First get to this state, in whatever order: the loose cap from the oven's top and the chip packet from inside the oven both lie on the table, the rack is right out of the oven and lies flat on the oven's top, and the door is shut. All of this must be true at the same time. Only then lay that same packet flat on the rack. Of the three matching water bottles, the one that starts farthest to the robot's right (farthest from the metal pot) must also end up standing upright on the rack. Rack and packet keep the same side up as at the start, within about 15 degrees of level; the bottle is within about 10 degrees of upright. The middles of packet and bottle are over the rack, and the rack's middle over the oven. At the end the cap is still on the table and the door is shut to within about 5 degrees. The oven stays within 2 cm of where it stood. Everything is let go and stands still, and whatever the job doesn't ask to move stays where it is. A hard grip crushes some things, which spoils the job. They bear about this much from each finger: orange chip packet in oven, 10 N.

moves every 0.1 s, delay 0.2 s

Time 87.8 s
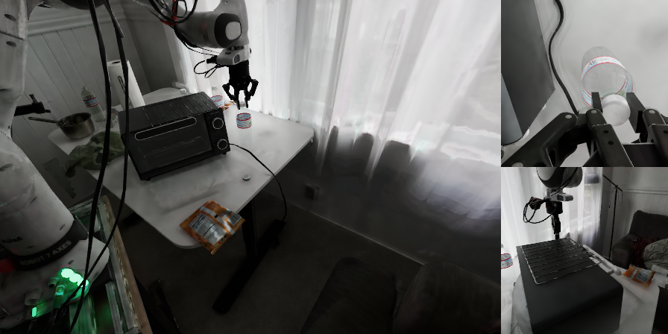C539 R486603462500600501595500532029e423496367

R499497499500500500472
R499497499500500500472
R499497500
R500497501
R500497501
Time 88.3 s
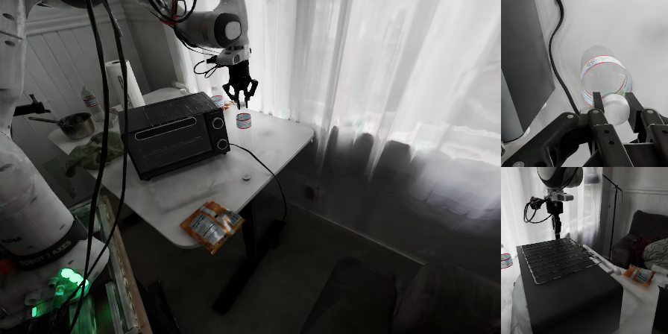C539 R486602461500600501595500532028e423495367

R500497501
R500497501
R500497502
R500498502
R500498501
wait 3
R499486501
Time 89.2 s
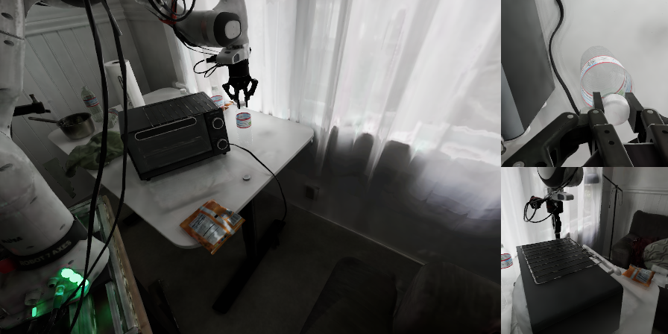C539 R486602461500600501595499532028e423495367

R499472501
R499449501
R500431500
R500419500
R500416501
R500418501
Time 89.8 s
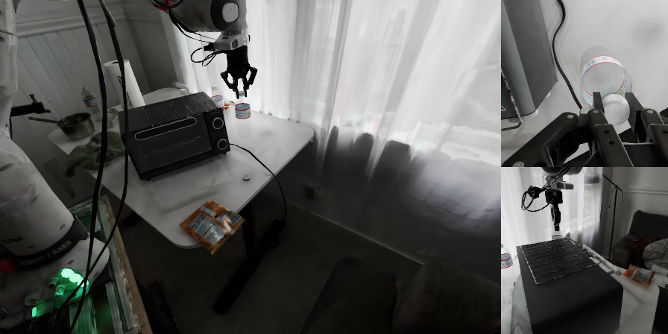C539 R486588461501600501595499532028e421492364

R500421503
R501425504
R501426506
R494434505
R487442505
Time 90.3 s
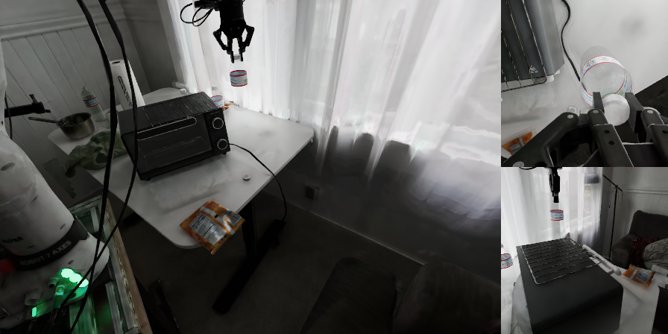C539 R485556460501600501595499531028e417487360

R475462503
R465478501
R462490499
R457498496
R454502492
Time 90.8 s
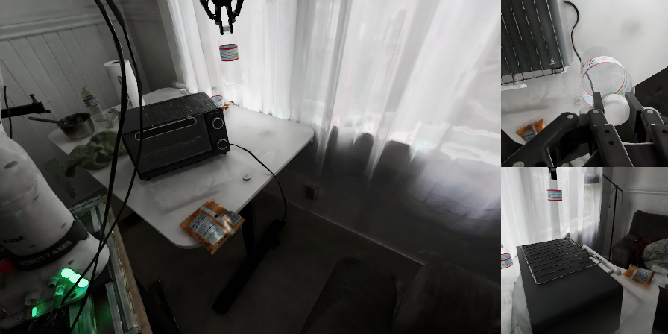C539 R478537459501600501595498532028e414485359

R451504490
R461505493
R461505493
R460505493
R455505493
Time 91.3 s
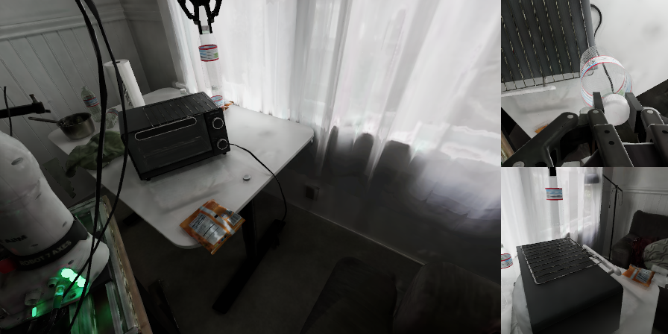C539 R462536457500600499595500532028e407479352

R463504495
R461503495
R460503495
R456504495
R463503497
